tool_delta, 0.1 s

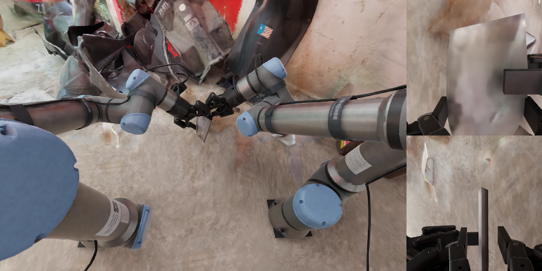R 33 570 493, -71 71 -3, 70 71 3, 36. L 18 588 457, 70 71 3, 71 -70 3, 82. Camera 749, 2 83 56, 100 -3 0

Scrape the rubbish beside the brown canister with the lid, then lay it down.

R500500501499500500465 L500500500500500500460
